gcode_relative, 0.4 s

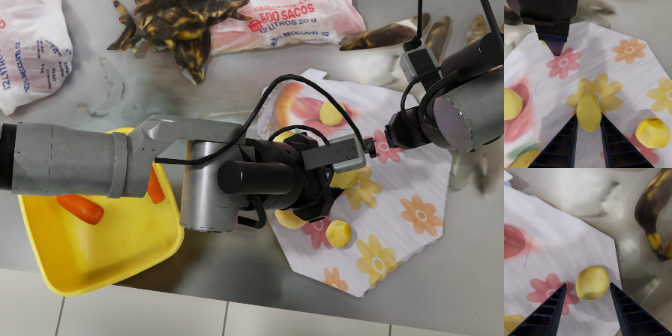R 500 -236 32, 25 12 -96, 43 -90 0, 59. L 400 -127 45, 23 -63 -74, -94 -35 0, 30. Camera 207 -21 838, 24 3 -97, 13 -99 0

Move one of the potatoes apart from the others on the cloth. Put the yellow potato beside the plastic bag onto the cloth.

T1 G91 G1 X0.0 Y0.0 Z0.0 A0.0 B0.0 C0.0 S60.0
T2 G91 G1 X-0.3 Y0.0 Z-3.2 A0.2 B-0.1 C-0.3 S43.3
